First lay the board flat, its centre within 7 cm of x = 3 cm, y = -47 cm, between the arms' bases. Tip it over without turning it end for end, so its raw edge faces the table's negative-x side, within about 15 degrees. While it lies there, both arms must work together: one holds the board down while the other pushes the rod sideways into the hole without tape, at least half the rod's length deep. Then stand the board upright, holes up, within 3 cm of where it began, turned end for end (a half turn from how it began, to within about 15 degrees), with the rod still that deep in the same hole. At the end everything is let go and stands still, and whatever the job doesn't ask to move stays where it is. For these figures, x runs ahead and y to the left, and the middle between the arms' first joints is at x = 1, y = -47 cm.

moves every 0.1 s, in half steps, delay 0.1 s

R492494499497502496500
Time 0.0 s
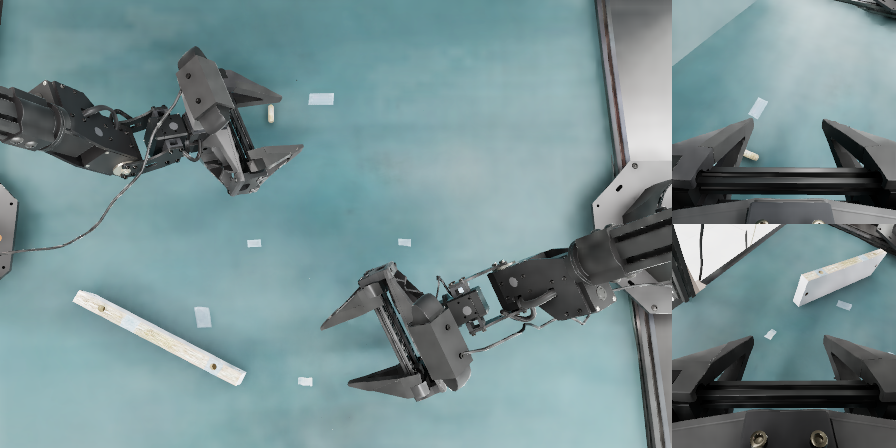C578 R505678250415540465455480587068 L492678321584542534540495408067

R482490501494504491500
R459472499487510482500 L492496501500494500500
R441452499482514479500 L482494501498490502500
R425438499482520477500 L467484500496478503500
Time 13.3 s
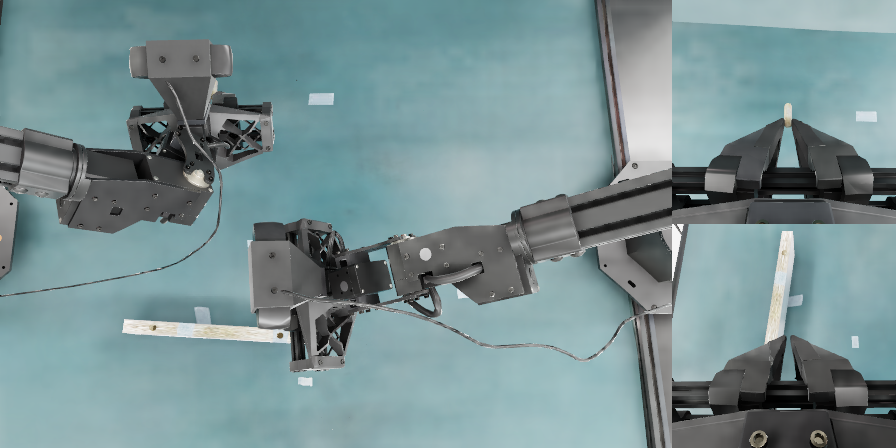C578 R483668264433573488493509599004 L469667325498565576600498504006

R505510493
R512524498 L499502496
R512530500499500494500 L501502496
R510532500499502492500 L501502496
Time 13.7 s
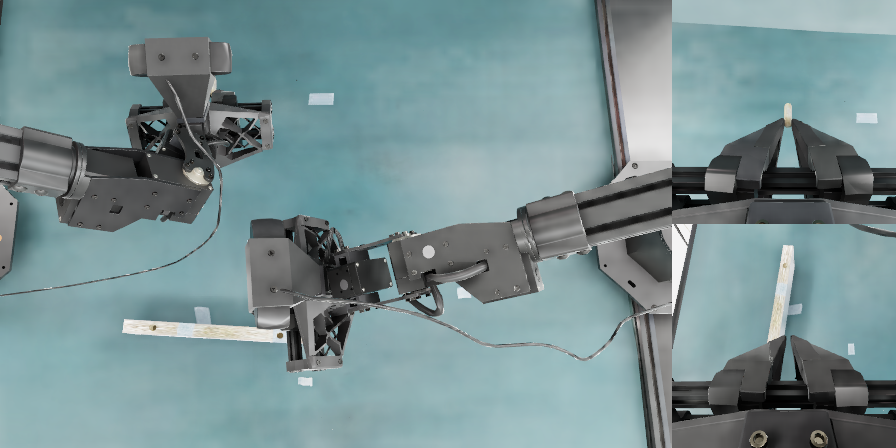C578 R482665263431571488490508599004 L469667326497565576600499505006

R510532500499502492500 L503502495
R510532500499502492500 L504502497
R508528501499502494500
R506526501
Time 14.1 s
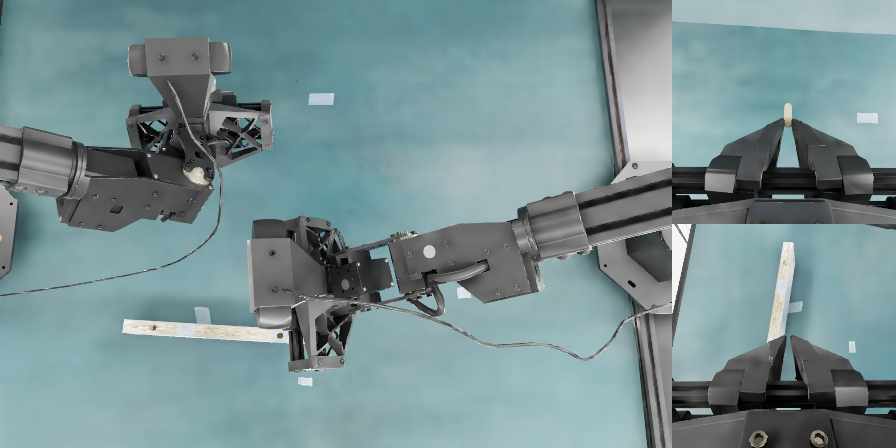C578 R483666263431572487491508599004 L469667326497565576600499505006

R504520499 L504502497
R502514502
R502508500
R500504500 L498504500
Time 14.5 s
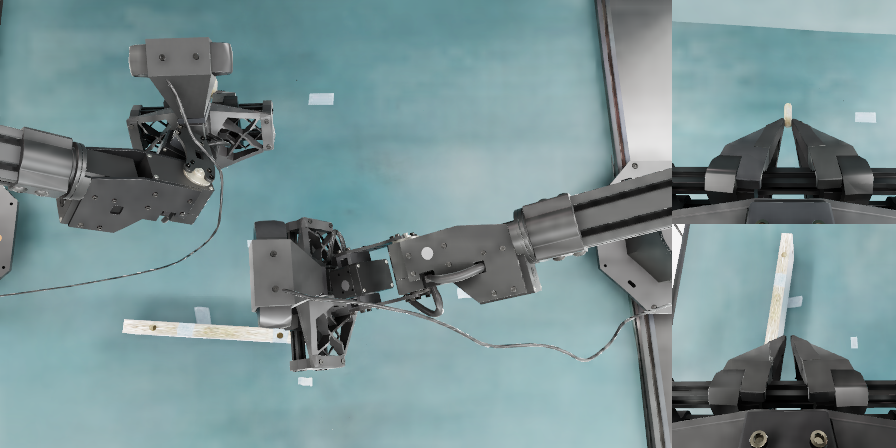C578 R484668263433573488491509599004 L469667326497566576600499505006

L498504500
L498504500
hold
hold
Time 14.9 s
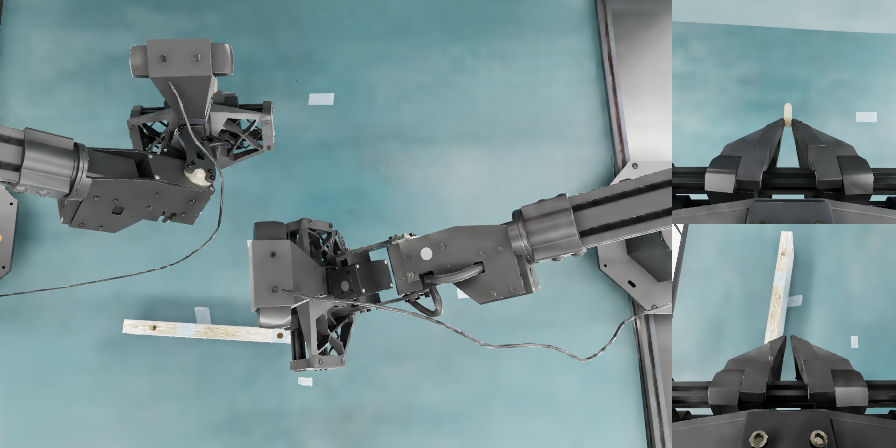C578 R484669263433573488491509599004 L469667326497565576600499505006

hold
hold
R500500500500500500531
R500498500500500500531
R500498500500500500519
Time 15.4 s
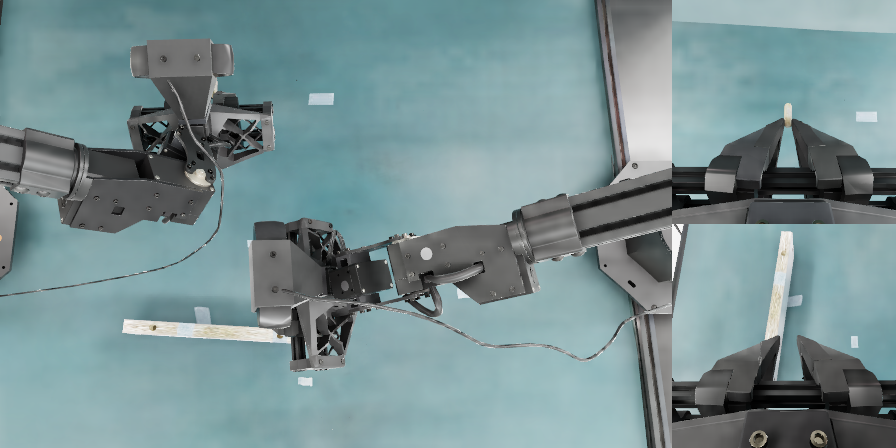C578 R484669263433573488491509599023 L469667326497565576600499505006

hold
hold
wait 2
R500502500500500500508
R500502500500500500508
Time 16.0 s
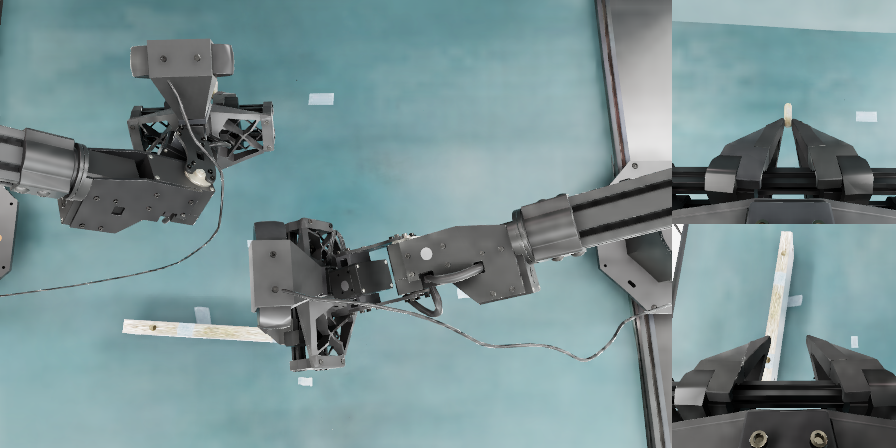C578 R484669263433573488491509599036 L469667326497566575600499505006

R490508492504504499505
R481518483506510501500
R461526466513514504500
R451528456518512507500
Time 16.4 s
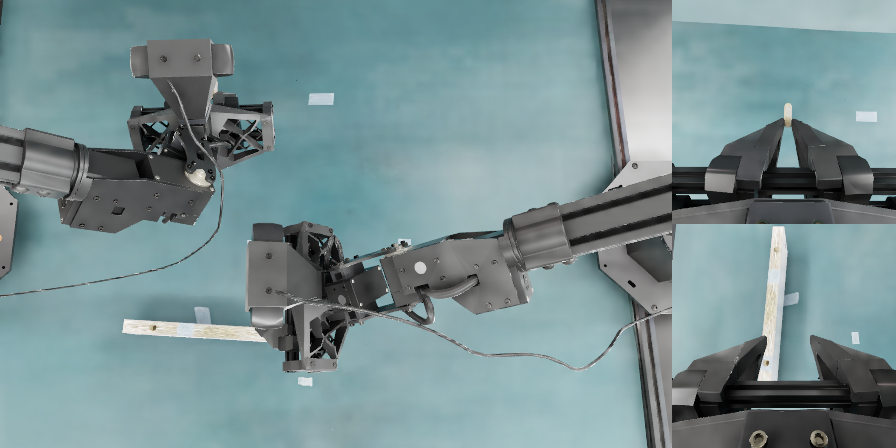C578 R482673262433574494501508600042 L469667326497566575600499505006

R461520464516506507500
R471520477511502506500
R477524488507502505500
R482520493505502503500
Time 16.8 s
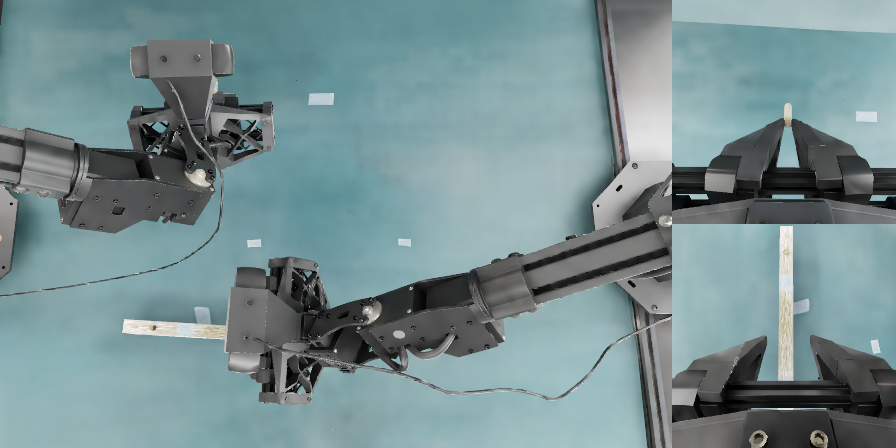C578 R478678258432573502505502600042 L469667326497566575600499505006

R488514492505500503494
R490514490503498504494
R492514491
R493510493
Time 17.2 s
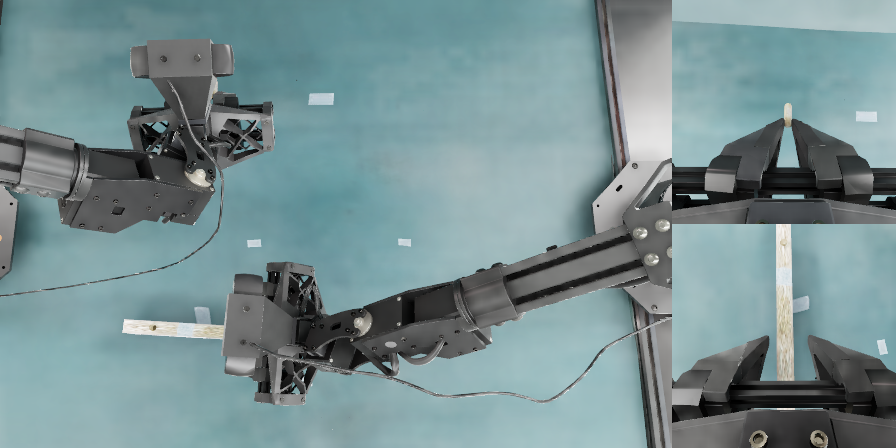C578 R477684257432573504506501600037 L469667326497566575600499505006

R495508493
R497510494
R499510494
R499510492
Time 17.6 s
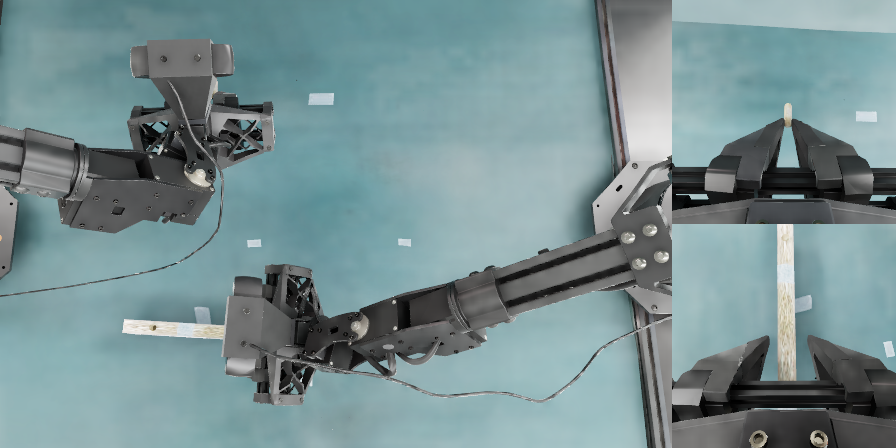C578 R476686257431572503506501600037 L469667326497566575600499505006

R499508494
R499502494
R501500496
R501500494
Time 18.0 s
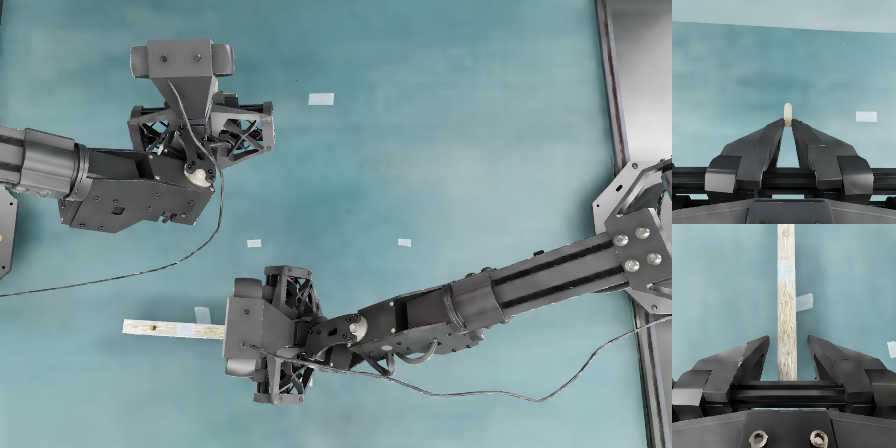C578 R476687257431572503505501600037 L469667326497565576600499505006

R501496492
R501498494
R499498496
hold
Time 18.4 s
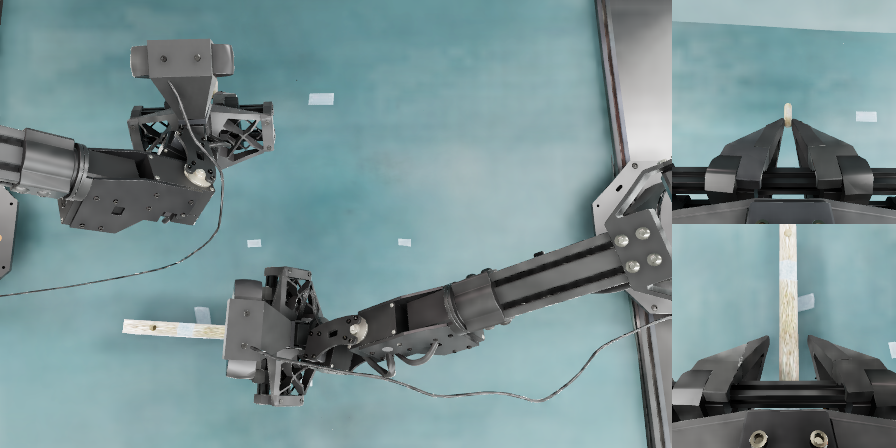C578 R476687257431572503505501600037 L469667326497565576600499505006

hold
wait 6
R498494500500500500490
R500494500500500500490
R498490500498500502481
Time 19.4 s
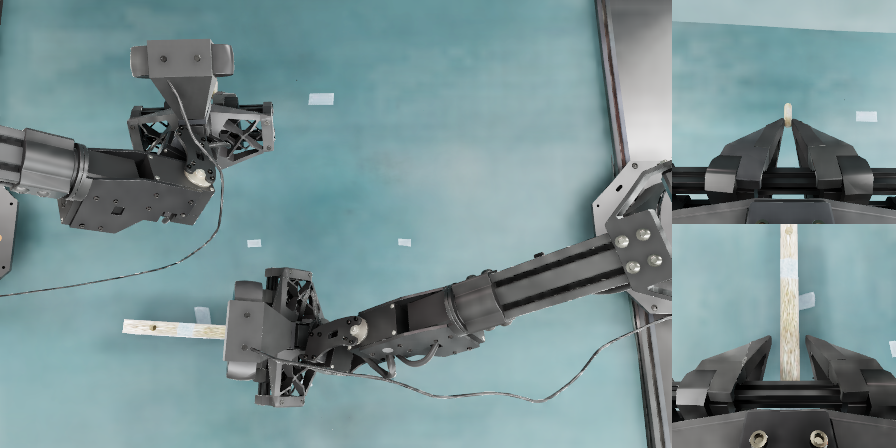C578 R476687257432573503505500600028 L469667326497565576600499505006

R498492502500500502485
R498492502500500502486
R498492502498500500492
R498492498498500500492
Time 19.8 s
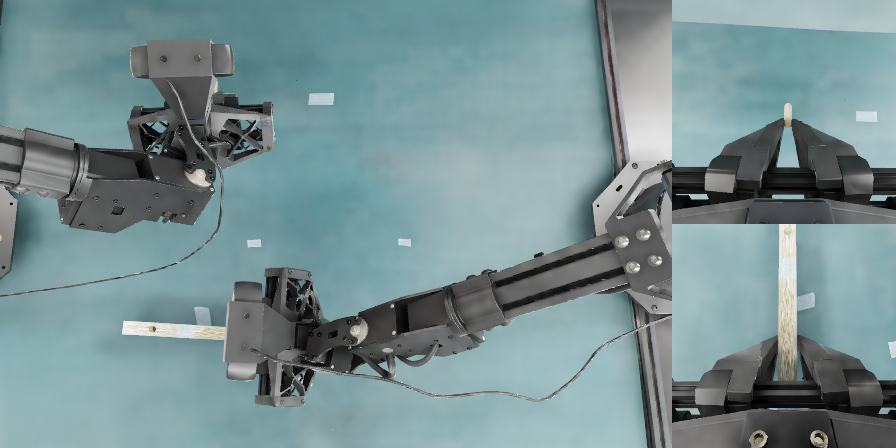C578 R476687257432573503504500600016 L469667326497565576600499505006

R498492500498502502493
R498492500
R500494498
R500496500
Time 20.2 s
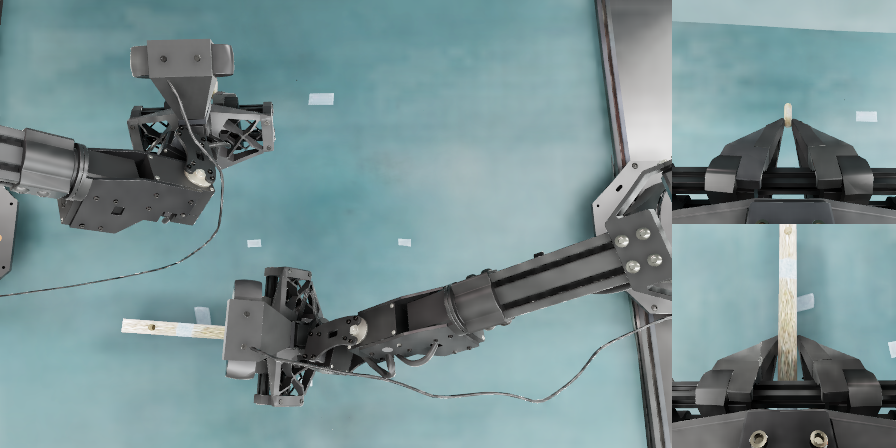C578 R476687257431573504505500600015 L469667326497565576600499505006

R500492500
R500486500
R500470500
R498454498
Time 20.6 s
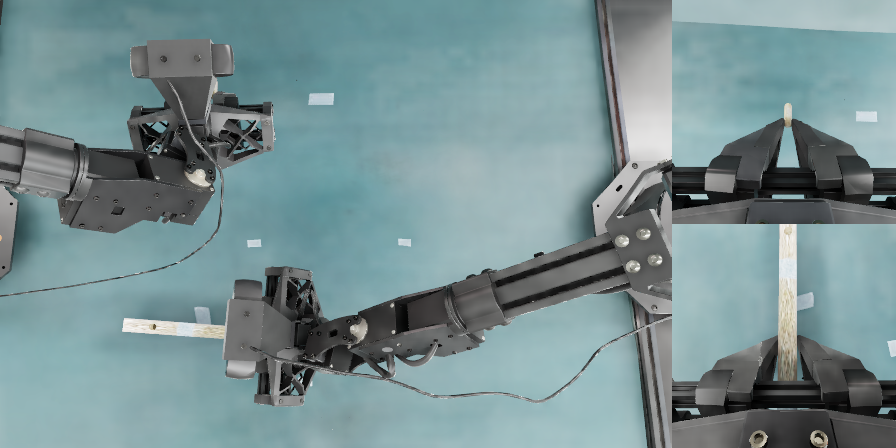C578 R476687257432573504505500600015 L469667326497565576600499505006

R496460499
R496476499
R495482495
R493482497
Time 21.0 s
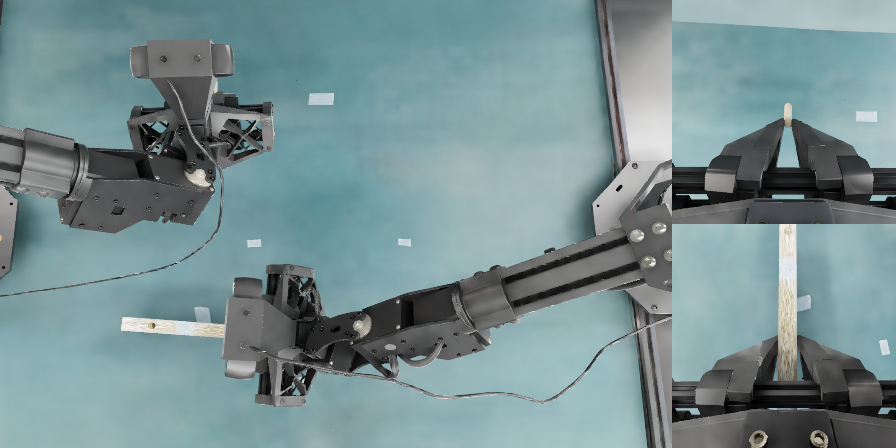C578 R477683257432573504506500600015 L469667326497565576600499505006

R493482497
R493482497
R493486497
R496492499
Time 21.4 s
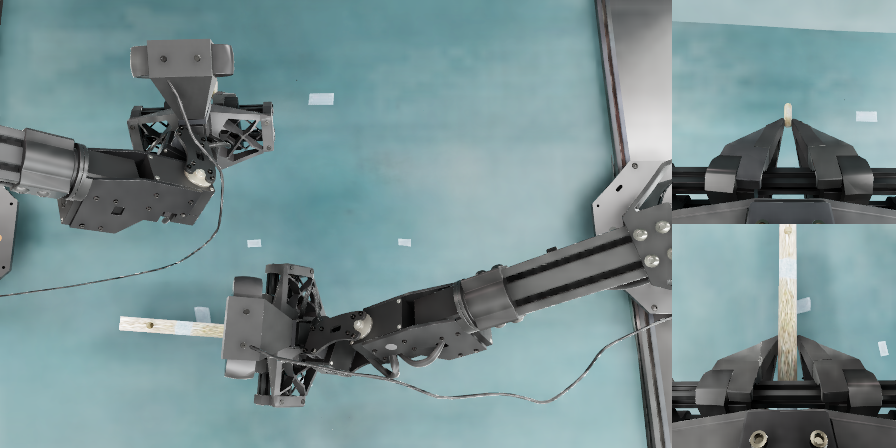C578 R476682257432573504506500600015 L469667326497565576600499505006

R498496498
hold
hold
hold
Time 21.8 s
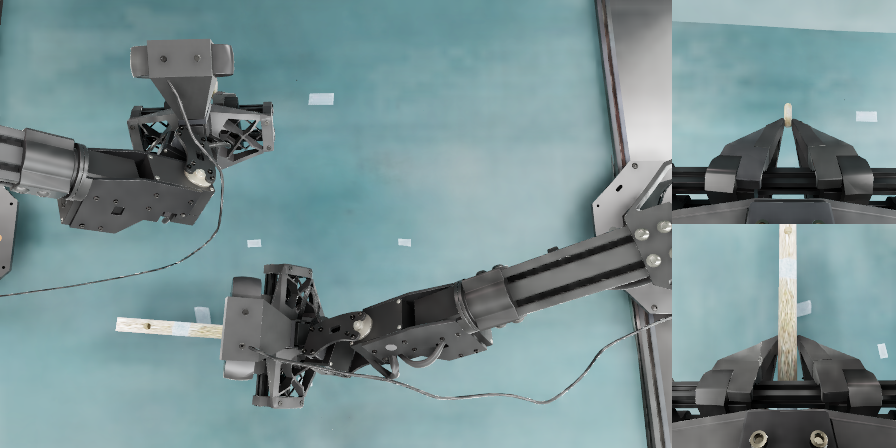C578 R476681257431572504506500600015 L469667326497565576600499505006

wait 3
R510498510497494496490
R520496521495490495490
R540494542491486496490 L502498498
R555500567489488496490
R543506557491494496490 L502498498
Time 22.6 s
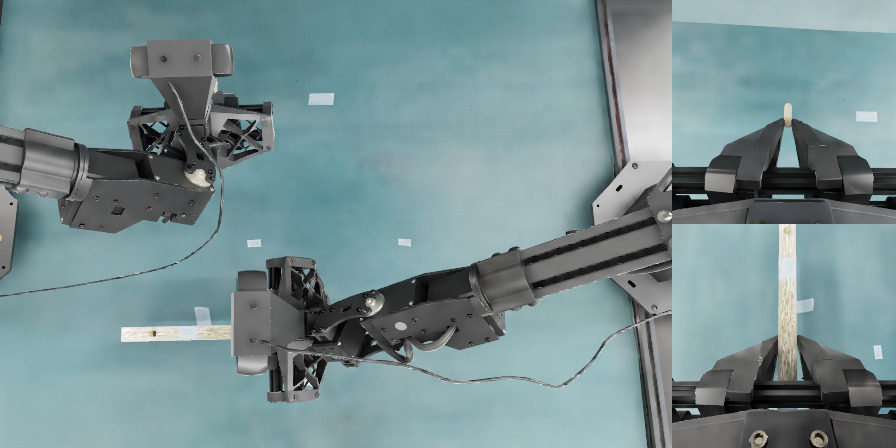C578 R480678258431573495495502600015 L469667326497565576600499505006

R545508557494498499490 L501498494
R555512557494496503490 L502496489500502500495
R545514545 L503496493
R543516557501500506490 L502496489
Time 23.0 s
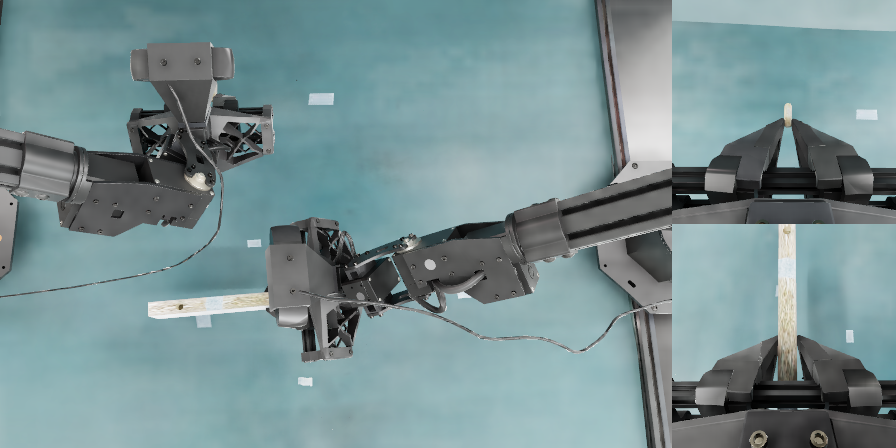C578 R487676268429570490489504599015 L469667325497565576600500504006

R550518564508500509490 L504494487
R542518551507502507490 L504494489
R538520554509510506490 L505494485
R532522541507512503490 L506494489
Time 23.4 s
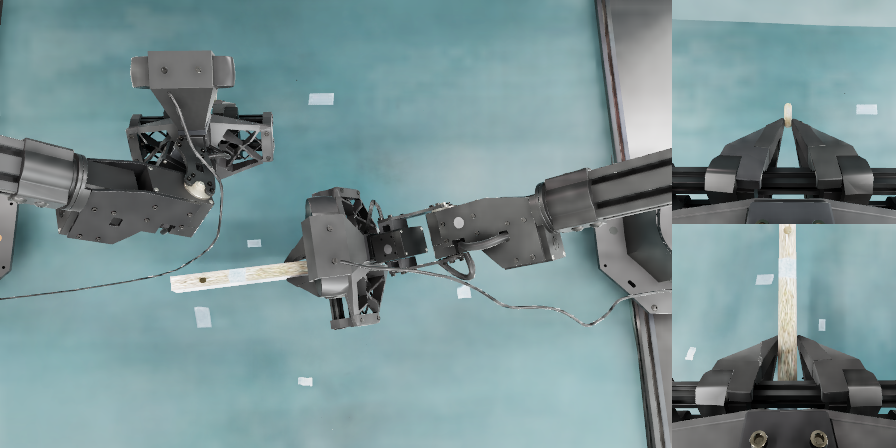C578 R492676275425566491485495599015 L469667323497565576600500504006

R541522556511514504490 L509492482
R535524547509512503490 L508492486
R538528562518516501490 L508494476
R544532573531516501490 L508494468
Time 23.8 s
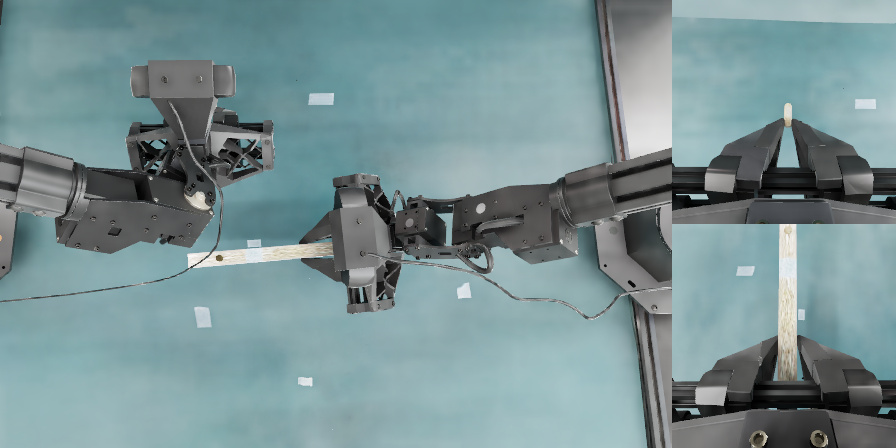C578 R496676282422562500488486598015 L469667320497565576600501504006

R550534582538520497490 L510494455
R550536582539522493490 L511496449500502498495
R547538579538522487490 L512498441
R545540571538522483490 L511502437
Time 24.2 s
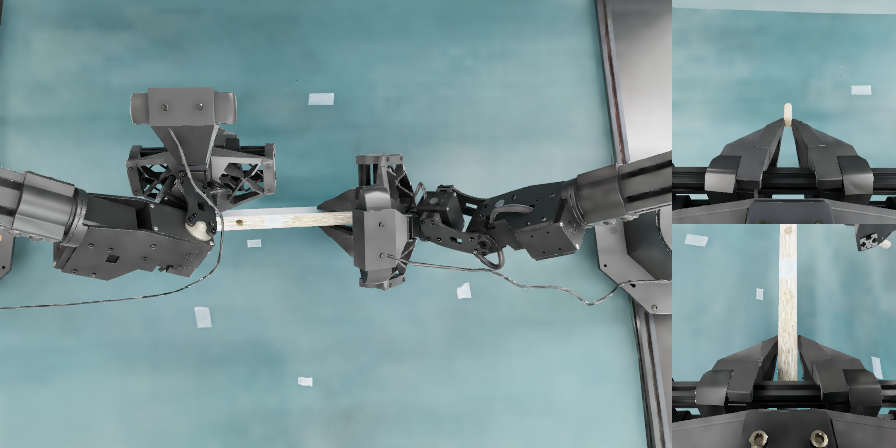C578 R501677296422559523497459591015 L470666311498565576600500503006

R540550554527518483490 L512504433
R537560536517514483490 L512506431
R532564521510508486490 L513512428500502498495
R528564511504504487490 L513516428
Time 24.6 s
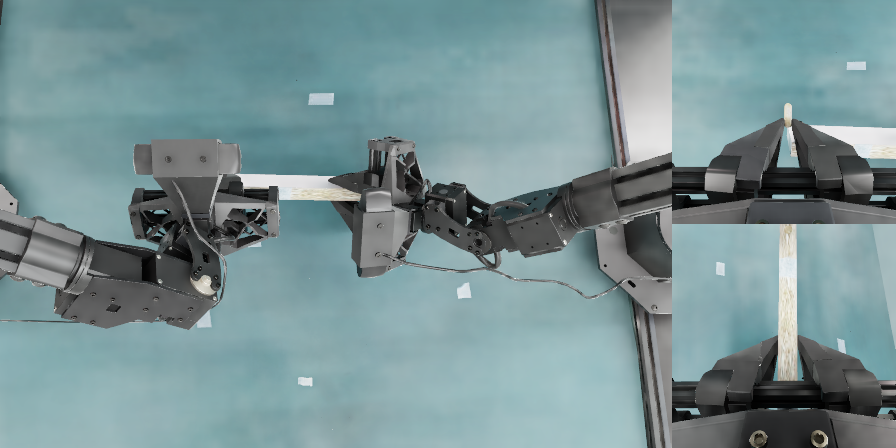C578 R504679302427557537502447585015 L472668299498565576600500502006

R523554506502502489490 L514522432
R523548504502502489490 L516524434
R523538502502502489514 L518528442
R522536500500502490507 L519532446
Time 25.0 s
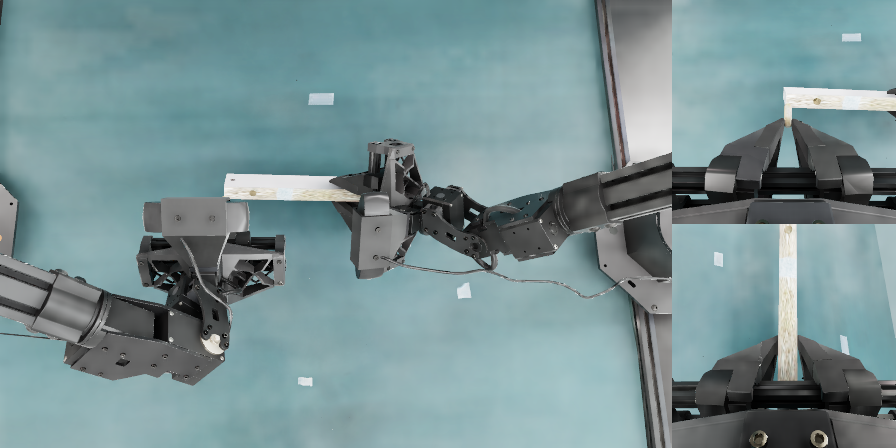C578 R504681302427557537501447585016 L474672289499565576600500501006

R524534498498502490521 L519536458500500500495
R522532498497502492516 L521540462
R521530494493500495527 L523540471
R522530496489500498518 L522540478
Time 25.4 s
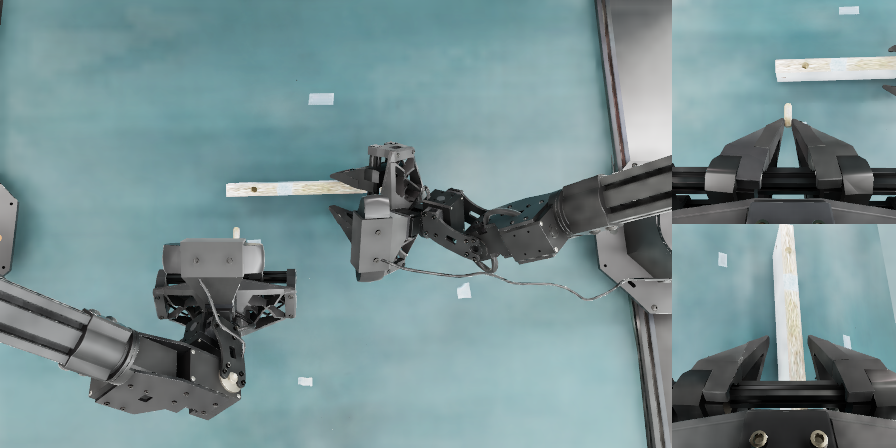C578 R504681301427558536502449586046 L477680281498565576600502501006

R522532496484500499521 L522538486
R522532500482500499513 L521534490497502496495
R523530506485500497507 L517522491
R522534510479500498500 L515516495
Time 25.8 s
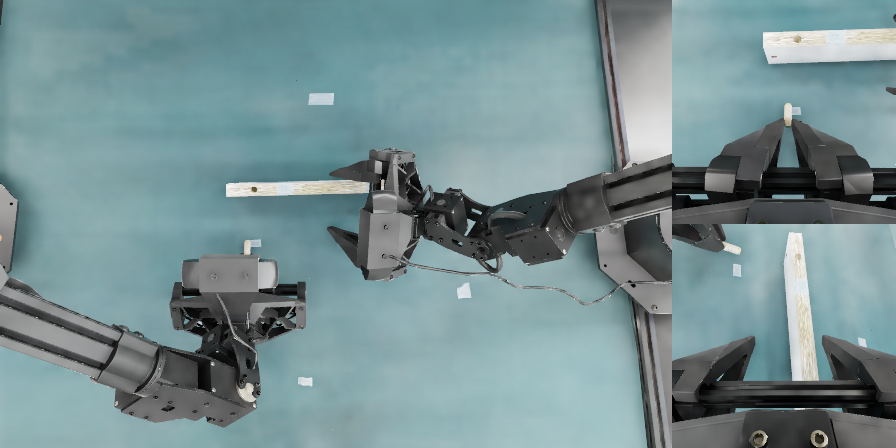C578 R504682298423558529502457590066 L479686280498565576600502501006

R522538510473500499500 L516514497
R523538512477500496500 L514510499
R523542512473498497500 L512506500
R521546506464498501500 L510506498
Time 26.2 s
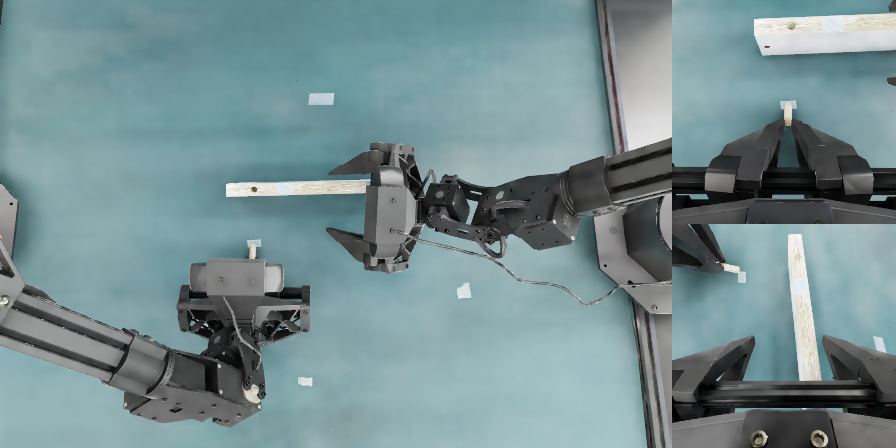C578 R503683298420557517502475597066 L480690279499565576600502500006

R524550510463496499500 L508502499
R526556509465494498500 L510496498
R527554505477496494500 L508494501
R527552503484498493500 L508496501
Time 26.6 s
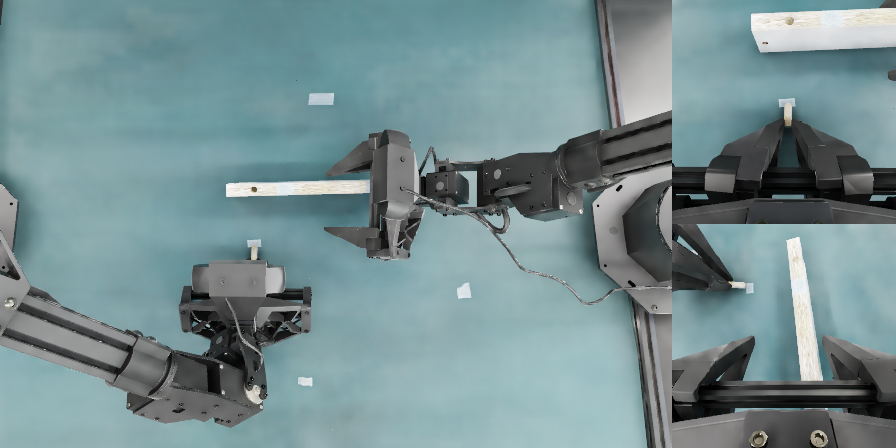C578 R503684299416554503501496600066 L481691279499565576600501500006

R526548499492498489500 L506494501
R527546501494500489500 L506496501
R528544507496504489500 L506496501
R528544507496506489500 L504496501
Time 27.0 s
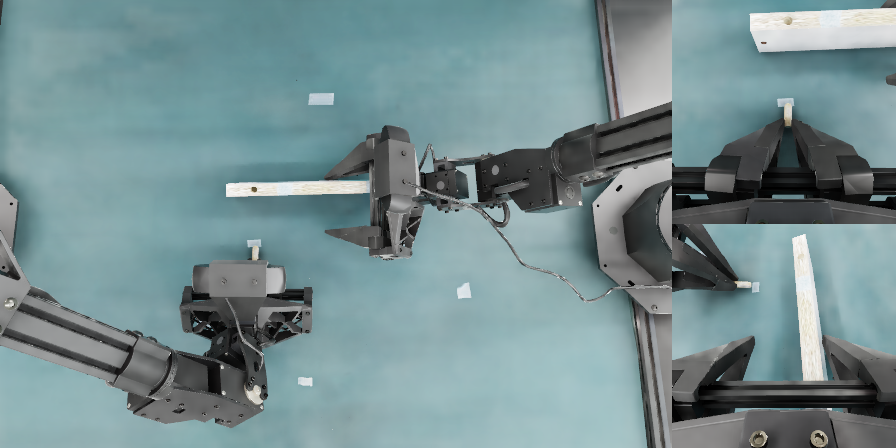C578 R503685298416554499498499600066 L481690279500565576600501500006

R526542508496504489500
R526542508496504489500 L502498502
R525540506498504488500
R525540506498504488500
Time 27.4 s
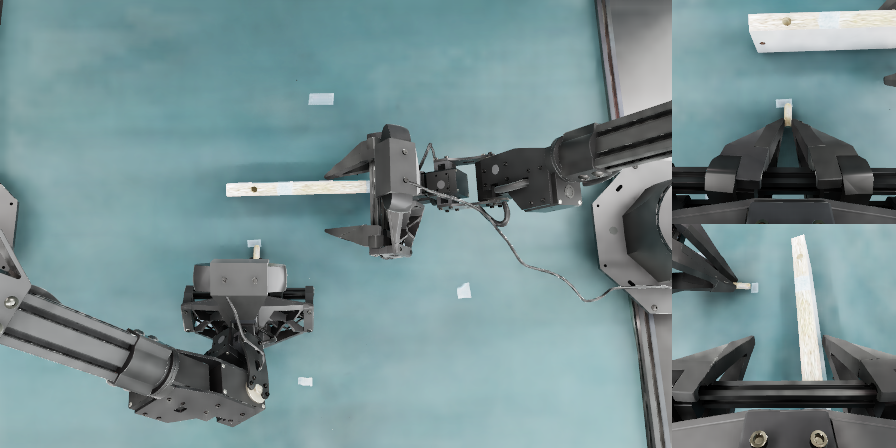C578 R503685298415553500499499600066 L481690279500566576600500500006

R527542503498504488500
R525540504498504488500
R523536504498504488500
R523536502498502488500
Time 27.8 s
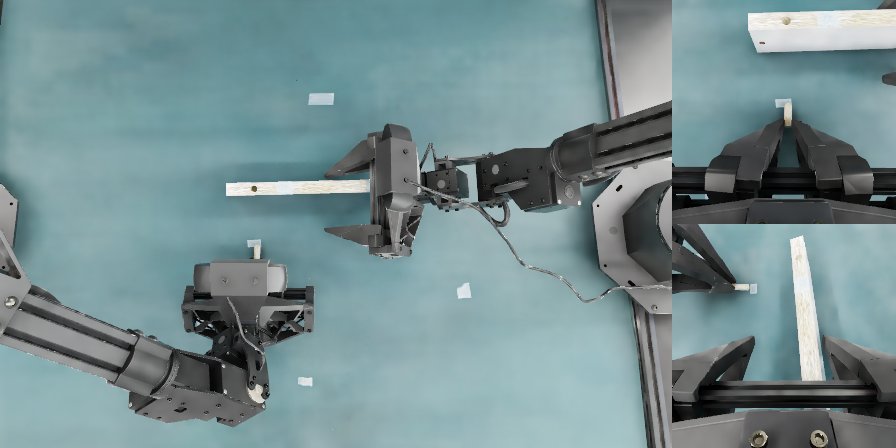C578 R503685298415552500499498600066 L481690279500566575600500500006

R523536502498502488500
R523538504498502488500
R523536502496502489500
R523538502496502489500
R523538502496504489500
R523536502498504488500
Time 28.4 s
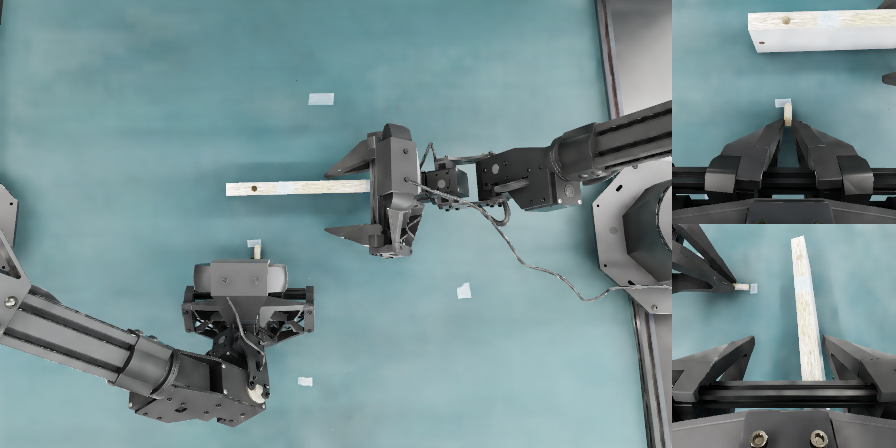C578 R503685298415552500499499600066 L481690279500566575600500500006

R523536502498504488500
R523536502498502488500
R523536502498502488500
R525538502498502488500
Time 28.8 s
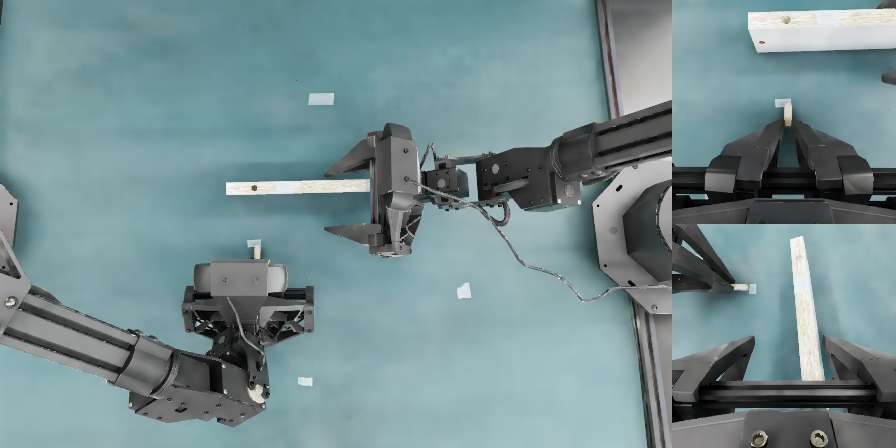C578 R503685299415552500499498600066 L481690279500566575600500500006

R522536500496502489500
R525538502496504489500
R523536502496504489500
R523536502498502488500
R500500500500500500500
hold
R502504500
R504508499
R504506501
R502506502
R504508501
R504508501
R502506500
R504500499
R504496499
R505490493
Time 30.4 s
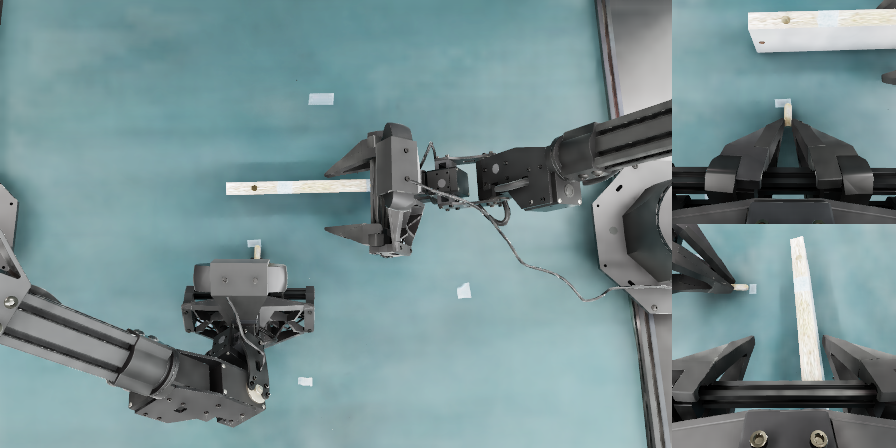C578 R503685299415553500499498600066 L482690279500566575600500500006

R506490489
R505488483
R504486479
R503488481
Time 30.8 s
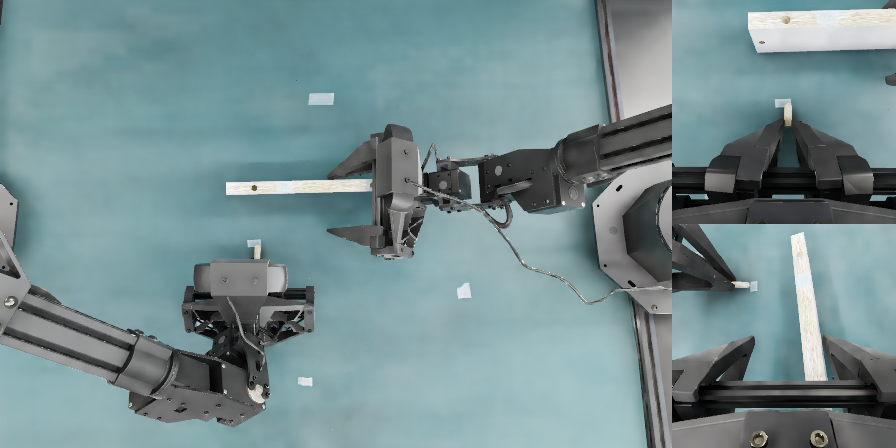C578 R504685297416554501500499600066 L482690279500566575600500500006

R503490483
R503490485
R504490487
R502490489
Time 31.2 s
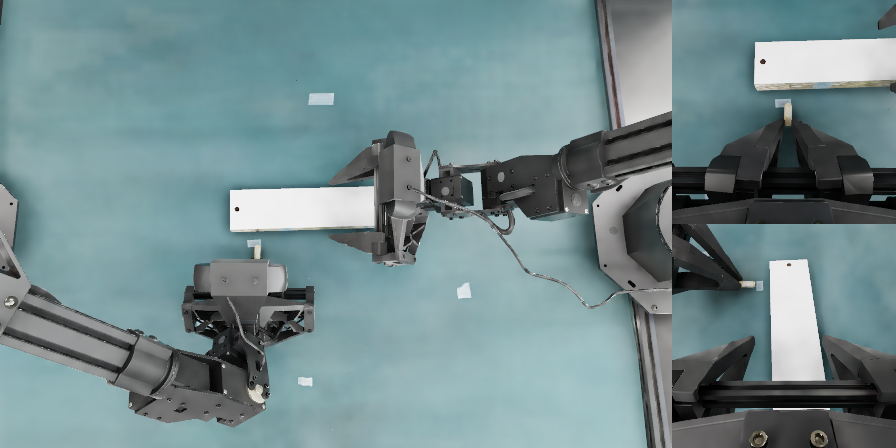C578 R504684296416554501500499600066 L482690279500566575600500500006

R503492491
R501490496
R499490494
R501492494
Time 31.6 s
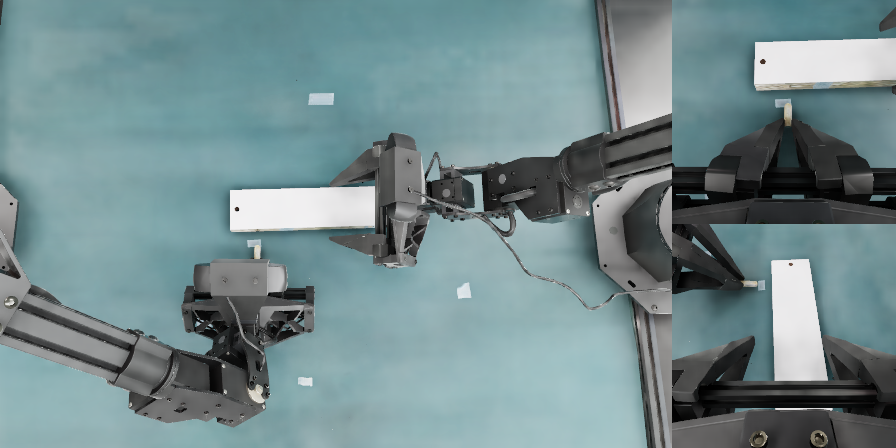C578 R504684295416554501500499600066 L482690279500566575600500500006

R499492496
R500496498
R500496498
hold
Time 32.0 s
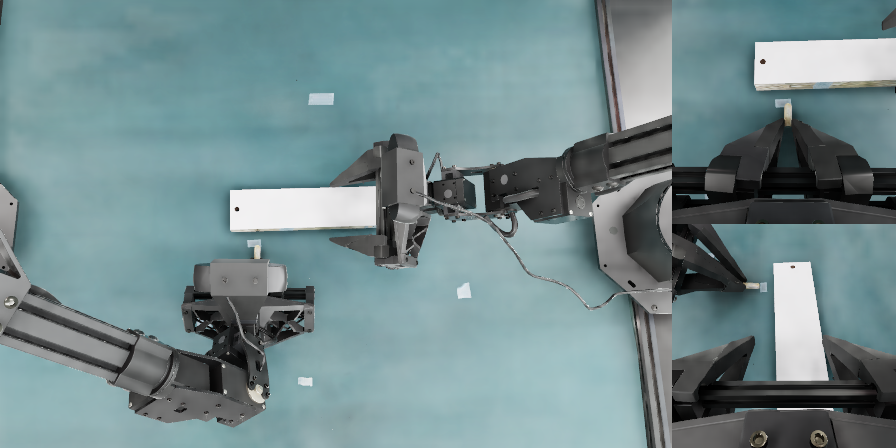C578 R504683295415553500500499600066 L482690279500566575600500500006

hold
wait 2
R499504506500498498500 L500502502500498500495
R500508512499496494500 L499502504500494500495
R500514520499494492500 L501502508500492500495
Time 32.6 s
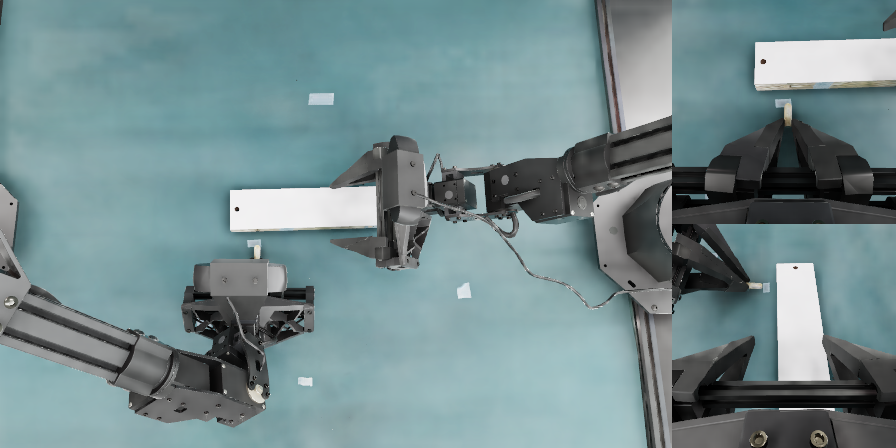C578 R505683294416554499498499600066 L481690279500566575600500500006

R497514529499496492500 L502500512500490500495
R492516526 L502502514500492500495
R493522518 L502504512
R494520509 L502506510
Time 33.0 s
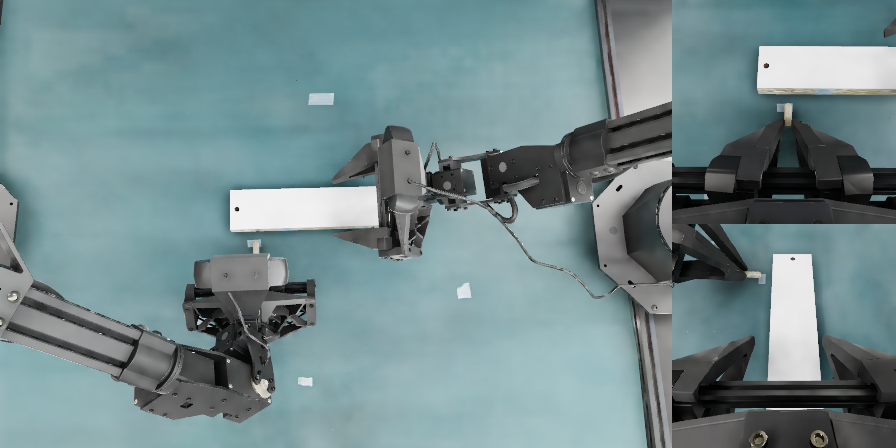C578 R505686297418557496494499600066 L481689281496566575600500505006

R491518508 L501506508
R491520508 L501506506
R494520509 L501506508
R494516509500502500495 L501506506
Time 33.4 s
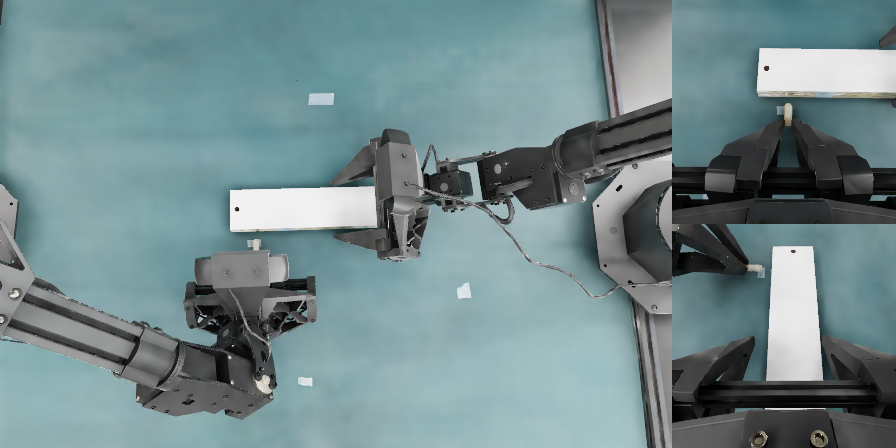C578 R505688297418557495494500600066 L481689281496566575600500505006

R493514507500502500495 L501506506
R493512507500502500478 L503506506
R493510507500502500480 L503506504
R495508507500502498486 L501506504
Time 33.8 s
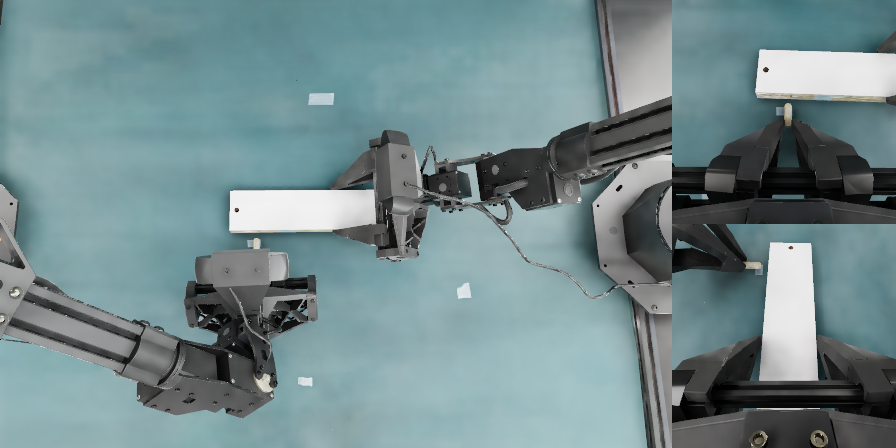C578 R505689297418557496495500600053 L481689282496566575600500505006

R493506507500500498488 L500506502
R493508505500500498488 L500506500
R495508505500502498488 L500504500
R499510504
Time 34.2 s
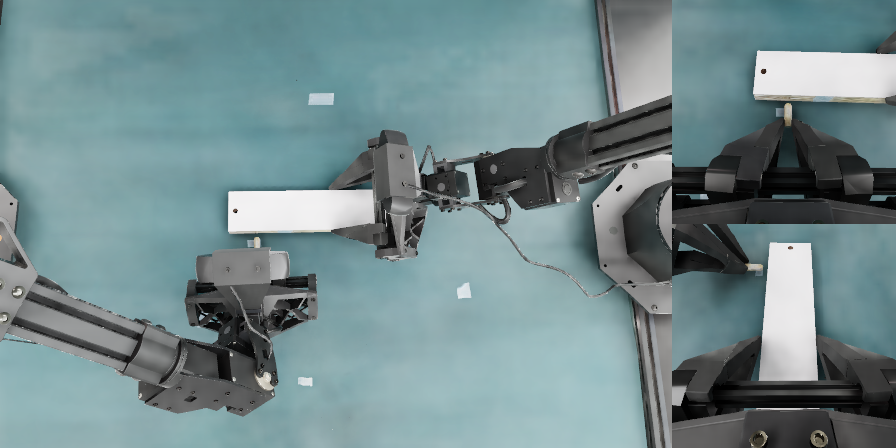C578 R505689297418557495494499600053 L481690282496566575600500505006

R499510504
R499512506
R499512506
R501512504
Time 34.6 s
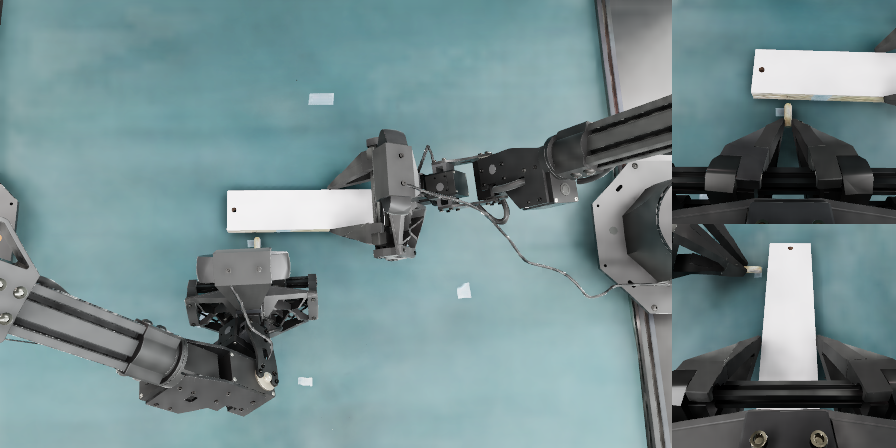C578 R504689297417556496495500600053 L482690282496566575600500505006

R501510504
R501510504
R503512506
R503512506
R501510504
R503512504
R503512504
R501510504
R501510504
R501510506
R501512506
R503512506500500498514
R503512504500500498509
R501510504500500498505
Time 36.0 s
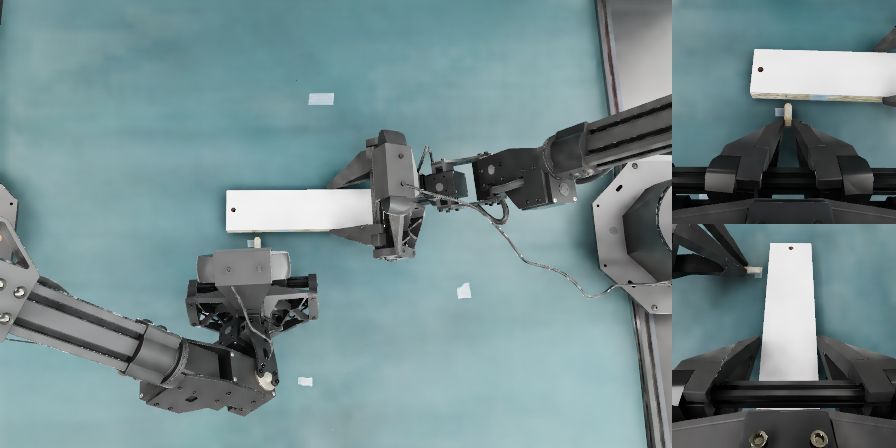C578 R504690297418556496494500600058 L482690282496566575600500505006

R501504506
R499500504
hold
R498500502
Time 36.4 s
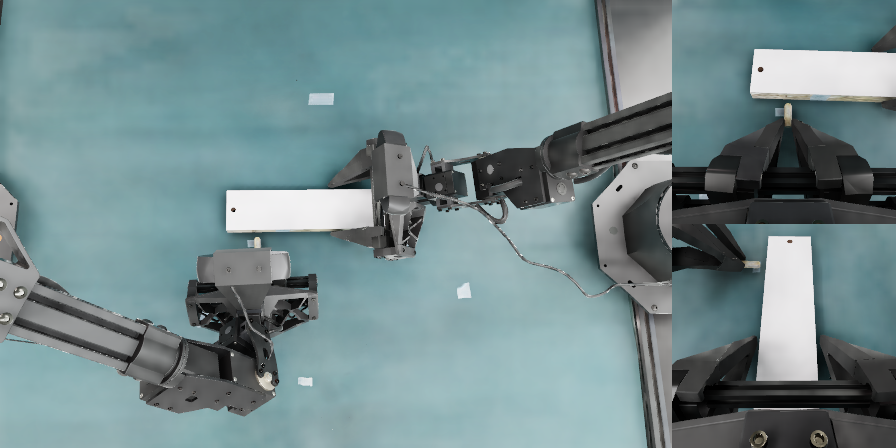C578 R504691298418557496494500600061 L482690282496566575600500505006

hold
R500504498
R500508500
R498506500
hold
